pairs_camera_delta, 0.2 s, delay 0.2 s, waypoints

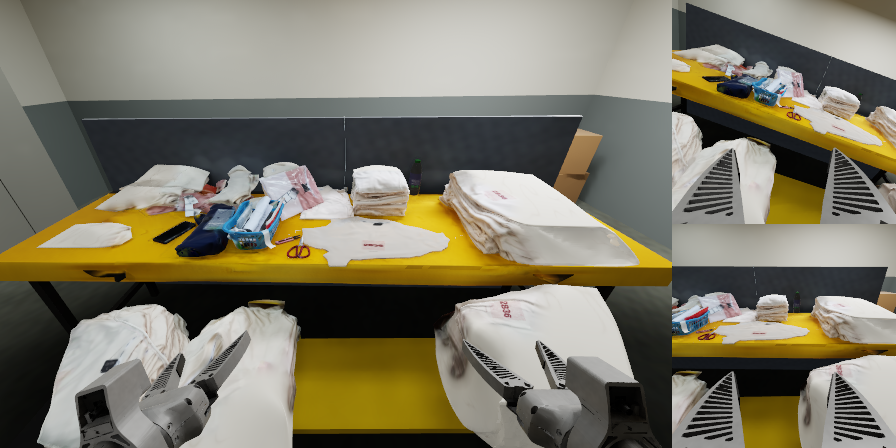R 298 220 483, 2 -18 98, 100 0 -2, 119. L -222 226 489, 1 -18 98, 94 -34 -7, 119. Base. Camera 651, -1 -87 -50

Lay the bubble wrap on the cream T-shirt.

R: position x=+0 y=+0 z=+0 | L: position x=+0 y=+0 z=+0 grip=-1 | base forward=+20 left=-2 turn_left=+0.0
